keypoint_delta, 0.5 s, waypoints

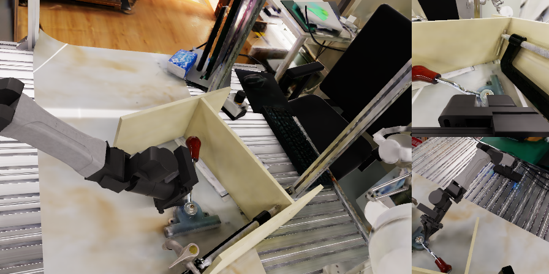R 194 732 484, 85 46 26, 29 1 -96, 0. Camera 765, 25 68 69, 94 -34 0

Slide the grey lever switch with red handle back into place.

R504499495500498499500498499
